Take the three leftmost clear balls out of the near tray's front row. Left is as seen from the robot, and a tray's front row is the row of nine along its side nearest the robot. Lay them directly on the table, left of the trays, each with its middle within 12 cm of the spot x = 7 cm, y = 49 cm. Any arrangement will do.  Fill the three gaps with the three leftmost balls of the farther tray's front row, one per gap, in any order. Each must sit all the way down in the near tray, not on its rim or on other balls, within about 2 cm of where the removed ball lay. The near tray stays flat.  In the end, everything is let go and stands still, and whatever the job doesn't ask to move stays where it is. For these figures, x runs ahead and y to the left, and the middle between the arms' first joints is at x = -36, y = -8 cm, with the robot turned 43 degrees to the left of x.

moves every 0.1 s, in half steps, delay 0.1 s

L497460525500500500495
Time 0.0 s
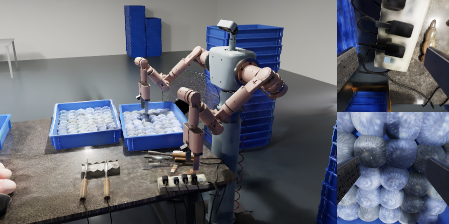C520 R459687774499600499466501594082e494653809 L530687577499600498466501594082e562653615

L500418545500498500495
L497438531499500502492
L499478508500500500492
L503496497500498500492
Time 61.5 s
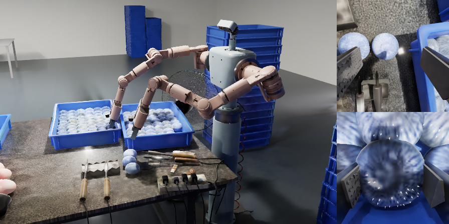C520 R403708735469595493479501598055e482591767 L452677644464592516497482598072e544621605

R492402499
R492390497
R518400496
R545412493
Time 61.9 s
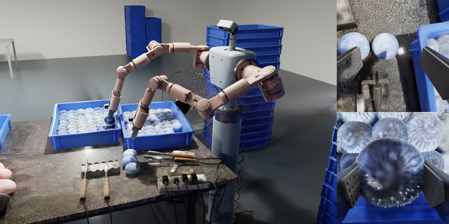C520 R402690735469595493480501598055e484577767 L452677644464592516497482598072e544621605

R556416493
R556416493
R532448495
R508480496
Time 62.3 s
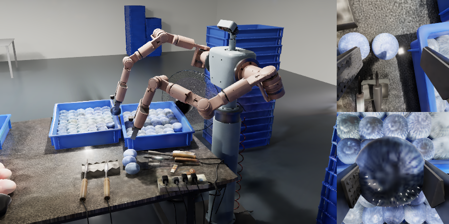C520 R413675734469595493480501598055e491559766 L452677644464592516497482598072e544621605

hold
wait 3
R503500499e501500498
R511502498501502498500e504498495
R524504494501504496500e507494494
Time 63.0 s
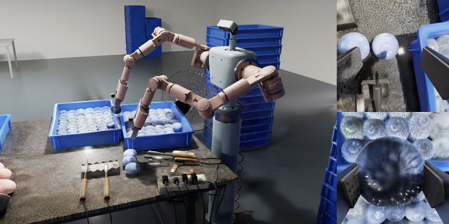C520 R414674733469595493480501598055e493556766 L452677644464592516497482598072e544621605

R536506490503506497500e512488492
R547506488503506497500e517482489
R558506483503506497500e522478487
R566506482503508497500e525476484
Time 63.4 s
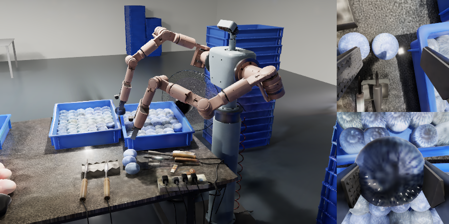C520 R422676732471596496485499599055e495554764 L452677644464592516497482598072e544621605

R575506481505506498500e528474483
R584506480505506498500e530472481
R589504478504504500500e535472481
R593504479504504500500e537470482
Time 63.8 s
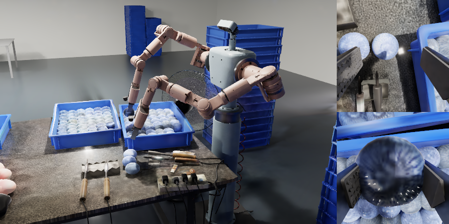C520 R438677729473596501493497600055e501549761 L452677644464592516497482598072e544621605

R598502478e539472480
R601502480504500501500e541470481
R602500482e543472482
R604500483e543474482
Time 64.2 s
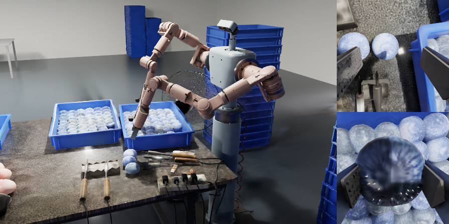C520 R458678725473596504496495600055e508543757 L452677644464592516497482598072e544621605

R603500487501496503500e545474482
R602500489501494503500e545476482
R602500491499492502500e545478482
R599500496499492502500e544480484
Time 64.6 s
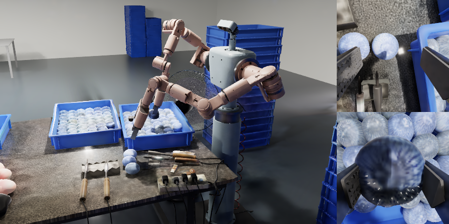C520 R479678723472596504495495600055e517538753 L452677644464592516497482598072e544621605

R596502499499490502500e542482486
R591502502498490499500e541484487
R583502505499490497500e538486490
R576502509499494497500e533488491
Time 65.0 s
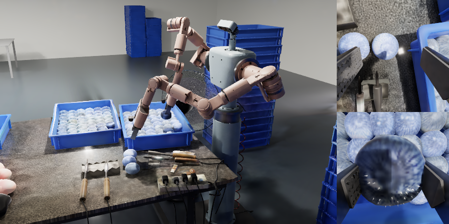C520 R498679723471596501491496600055e525535751 L452677644464592516497482598072e544621605

R567502508498494499500e531490492
R559502509498492499500e526492493
R546502508499492497500e521494495
R534502506e514496497
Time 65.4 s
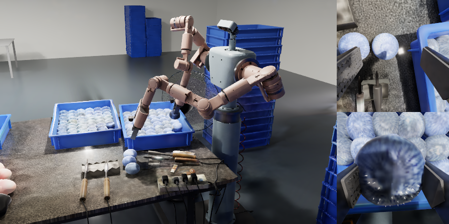C520 R511679724473596499487498599055e531533749 L452677644464592516497482598072e544621605

R519500505e510498497
R508500503e504498500
hold
hold
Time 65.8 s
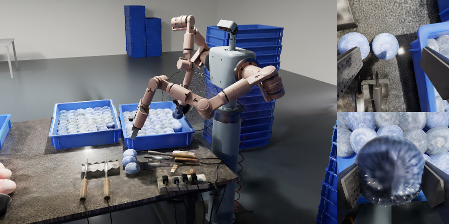C520 R515679725473596498486498599055e532533749 L452677644464592516497482598072e544621605

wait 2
R501504503e492504499
R501516509503500499500e479516494
R501532513505498498500e465530485
R503544514505500498500e454544479
R504552508e449554477
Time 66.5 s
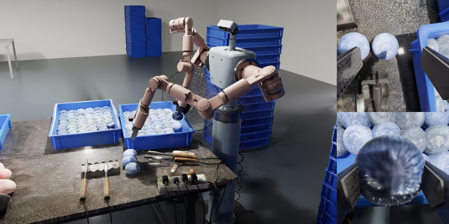C520 R515683727473596500487497599055e528537747 L452677644464592516497482598072e544621605

R504552500e451560478
R507548492498498499500e456558480
R507540488496498500500e466550483
R505526491e479532488
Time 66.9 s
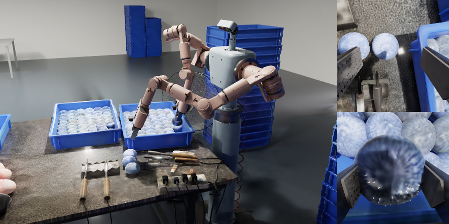C520 R515693726473596499488497599055e519546744 L452677644464592516497482598072e544621605

R504512495e491514495
R503504499
hold
hold
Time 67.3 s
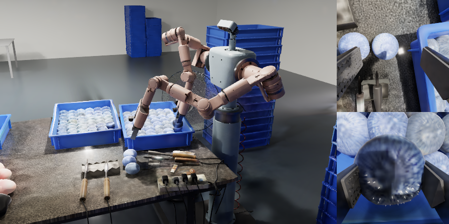C520 R515695725473596498486498599055e517550742 L452677644464592516497482598072e544621605

hold
R500512500
R502522501
R503526499e472538496
R503528499500500500500e461544501
R504530500
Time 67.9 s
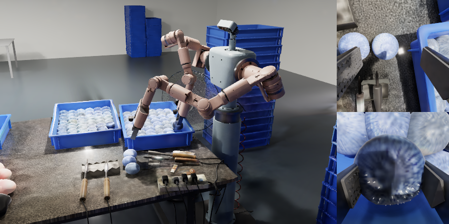C520 R515699725473596498486498599055e515555741 L452677644464592516497482598072e544621605

R506530500
R502524501e464542504
R502522501e452546514
R502522501
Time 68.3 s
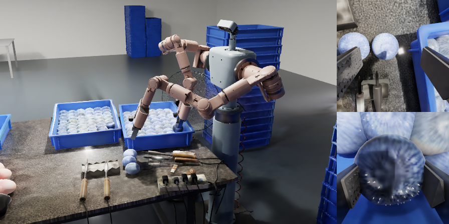C520 R515704725473596498486498599055e509562740 L452677644464592516497482598072e544621605

R504522501
R502518501e468540512
R500516500e457546518
R503510499498502499515
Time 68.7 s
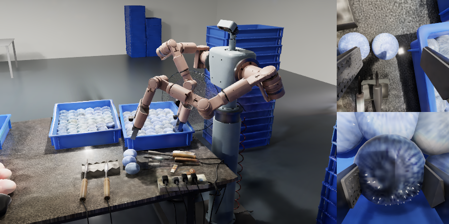C520 R516708725473596498486498599055e504569742 L452677644464592516497482598072e544621605

R503504497498502499515
R501492496500500500507e471520521
R499482497e464518529
R502480501
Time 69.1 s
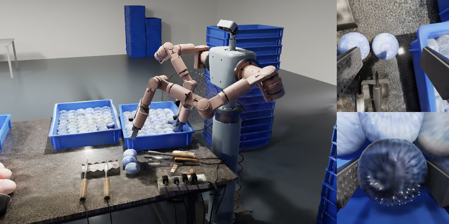C520 R515708724472596498487499599069e499573745 L452677644464592516497482598072e544621605

R500480500
R497480501e482500521
R497478501e478504524
R500460500
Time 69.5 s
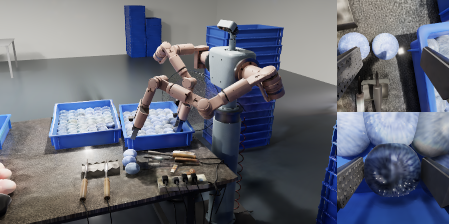C520 R515704724472596498487499599069e496573748 L452677644464592516497482598072e544621605

R498440499
R494432498
R494432500
R477436498500502500495
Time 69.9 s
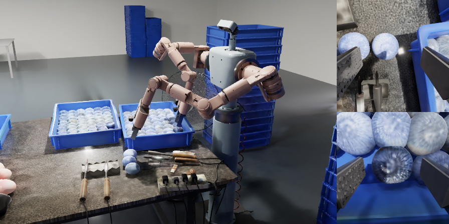C520 R516693724473596498487499599069e494566754 L452677644464592516497482598072e544621605

R460440498500502500495
R454444498498502499495
R454444498
R471466498
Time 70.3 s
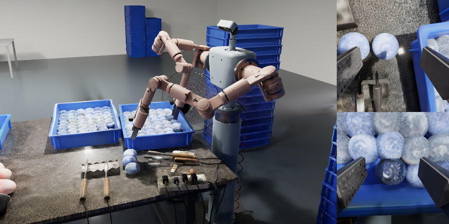C520 R509681724474596498486498599064e491558763 L452677644464592516497482598072e544621605

R489488500
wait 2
R496500499e501502496
R489504496502500501500e499504497
R479506492504500500500e496506499
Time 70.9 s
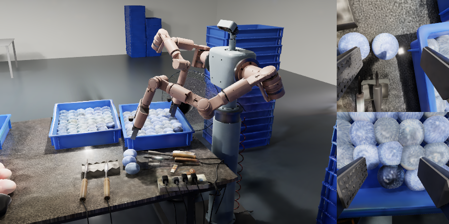C520 R505677724473596497487499599063e490555767 L452677644464592516497482598072e544621605

R468508488e493510502
R459512485503502497500e492512505
R449514483506502496500e489516507
R439514482506502496500e487518506
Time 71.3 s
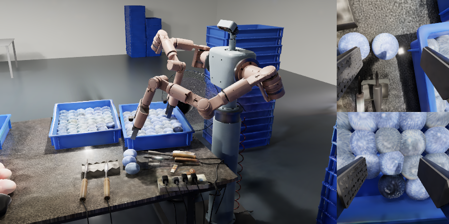C520 R498679721474597501486496599063e489557768 L452677644464592516497482598072e544621605

R430516481504502495500e486520510
R421516482502502494500e486520510
R414516483e485522512
R407514485500502496500e485524512
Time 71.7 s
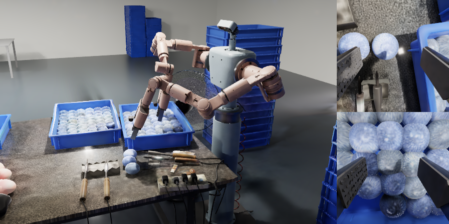C520 R483682717477597503485493599063e487561770 L452677644464592516497482598072e544621605

R400514487500500494500e485526512
R395512491e485526512
R391510496497502497500e485526512
R389508501494500498500e486524514
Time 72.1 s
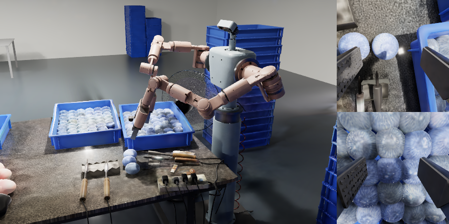C520 R462684714480598503483493598063e484567772 L452677644464592516497482598072e544621605

R387504507493500502500e486524516
R389500512495498502500e486524514
R391498517495498502500e490524511
R397496519494500504500e490522511
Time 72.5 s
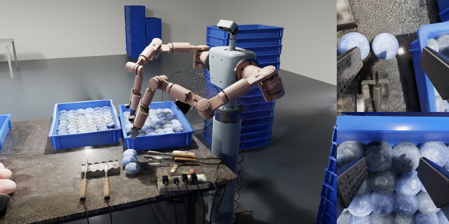C520 R439684715480598499480497598063e481571774 L452677644464592516497482598072e544621605

R404494522493500506500e491520512
R414494524495498507500e492516510
R425492524497498508500e493516506
R439492520498498506500e496514505
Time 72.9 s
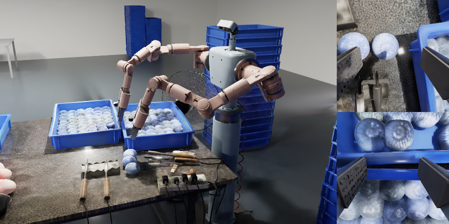C520 R420683720476597495477499597063e479575776 L452677644464592516497482598072e544621605

R458494516e497510503
R476496508e497506503
R490500503e499502502
hold
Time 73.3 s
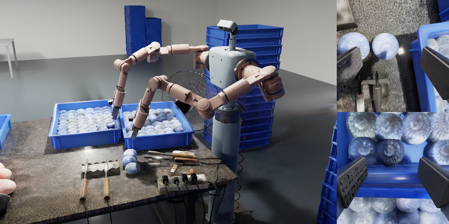C520 R412682722474596494477500597063e478577777 L452677644464592516497482598072e544621605

hold
hold
hold
R498512499499500502500
R494524498
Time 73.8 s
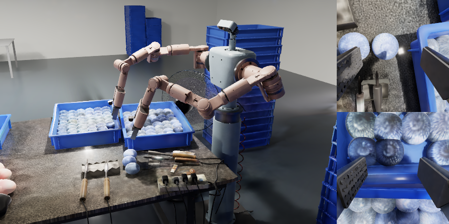C520 R412682722473596494477500597063e478578776 L452677644464592516497482598072e544621605

R494528498499498502500
R496522499
R496520499
R496522499
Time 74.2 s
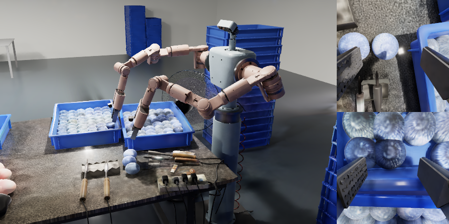C520 R411687722473596493476500597063e478581776 L452677644464592516497482598072e544621605

R496522499500498500500
R496520499
R497516497
R497514497
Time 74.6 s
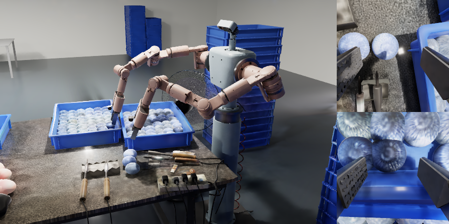C520 R410691722473596493475500597063e478584775 L452677644464592516497482598072e544621605

R499514497
R498514499499498502500
R498512499
R498510499
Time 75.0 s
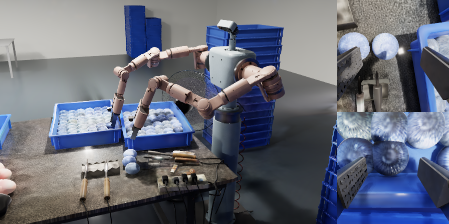C520 R409693721472596493475500597063e478586774 L452677644464592516497482598072e544621605

R498510499
R498508499
R498508499
R498508499
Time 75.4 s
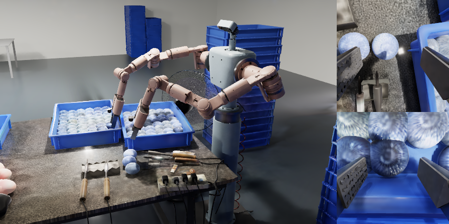C520 R409695722472596493474500597063e478588774 L452677644464592516497482598072e544621605

R498508499
R500504500
R501504498
R498504499
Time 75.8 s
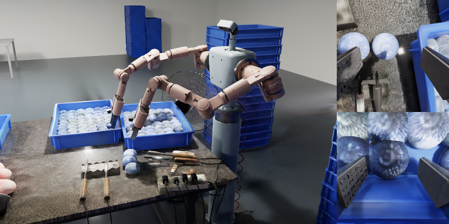C520 R409696722472596493474500597063e478589774 L452677644464592516497482598072e544621605

R498506499
R500504500
R501506498
R498506499
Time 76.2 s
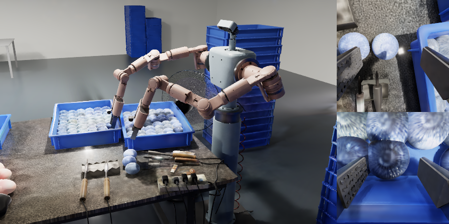C520 R409697722472596493474500597063e478590773 L452677644464592516497482598072e544621605

R498506499
R498504499
R501504498
R500504500
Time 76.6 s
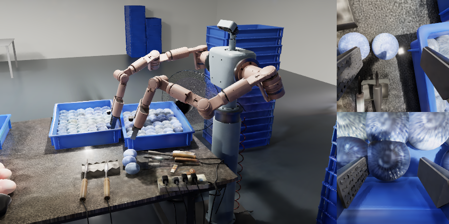C520 R408698721472596493474500597063e478591773 L452677644464592516497482598072e544621605

R500504500
hold
hold
hold
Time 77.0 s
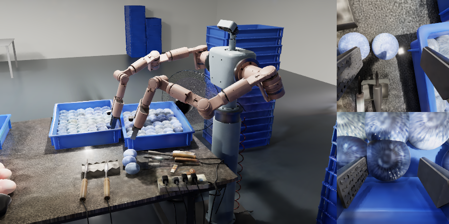C520 R408699721472596493474500597063e478592772 L452677644464592516497482598072e544621605

hold
R495508496
R491516495
R496514494
R499512497
R498512499
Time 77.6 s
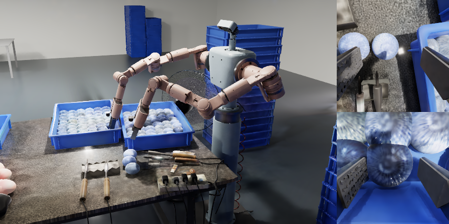C520 R407701720471596493474500597063e479595770 L452677644464592516497482598072e544621605

R498514499
R498514499
R499514497
R497512497
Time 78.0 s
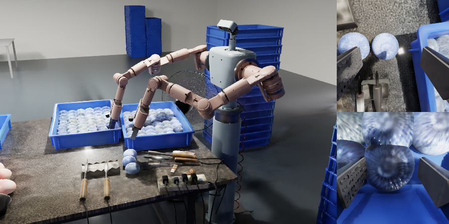C520 R406703720471596493474500597063e479597769 L452677644464592516497482598072e544621605

R498508499
R500508500
R500508500
R500508500
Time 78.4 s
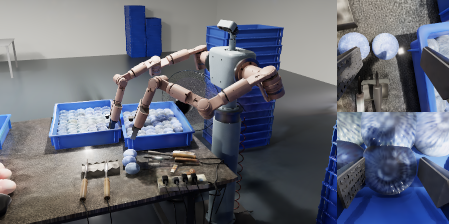C520 R406705720472596493474500597063e480599768 L452677644464592516497482598072e544621605

R498508499
R498508499
R500508500
R500506500
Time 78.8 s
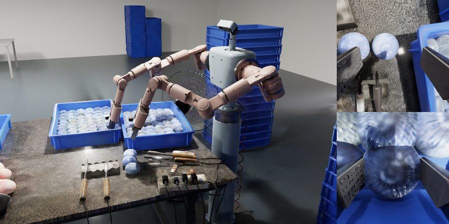C520 R405706720471596493474500597063e480601767 L452677644464592516497482598072e544621605

R500506500
R499506497
R499506497
R501506498
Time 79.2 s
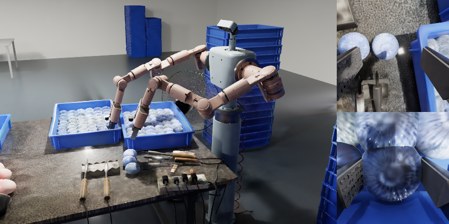C520 R405707720471596493474500597063e481603766 L452677644464592516497482598072e544621605

R500506500
hold
hold
R500504500
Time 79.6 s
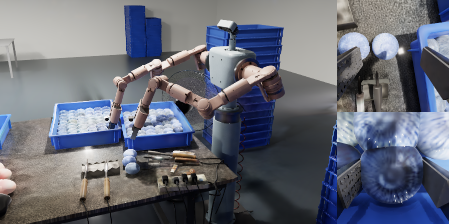C520 R404708720472596493474500597063e481604765 L452677644464592516497482598072e544621605

R498506499
R499506497
R501506498
hold
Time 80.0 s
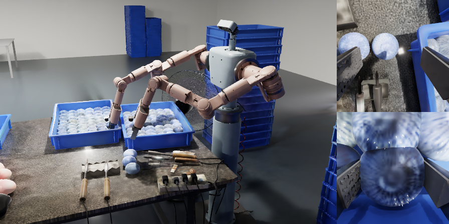C520 R404709720472596493474500597063e482606764 L452677644464592516497482598072e544621605

R500502500500500500495
R500500500500500500495
R500500500500500500492
R500500500500500500492
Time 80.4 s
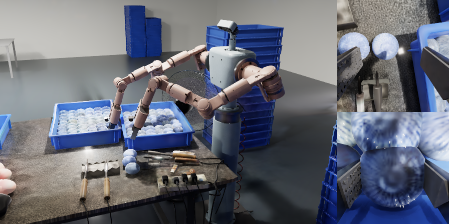C520 R404709720472596493474500597058e482606764 L452677644464592516497482598072e544621605

R500500500500500500492
R500500500500500500492
R500500500500500500492
R500500500500500500495
